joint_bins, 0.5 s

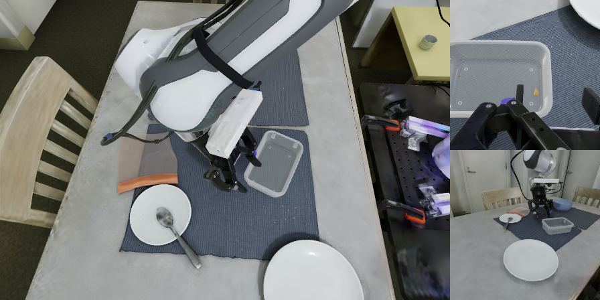R joints -5 45 8 -89 11 96 21, 521 90 73, -61 27 -74, 42 91 -1, 66. Camera 560 297 595, 4 -46 -89, -100 -7 0

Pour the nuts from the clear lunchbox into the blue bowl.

128 127 127 137 128 117 129 255
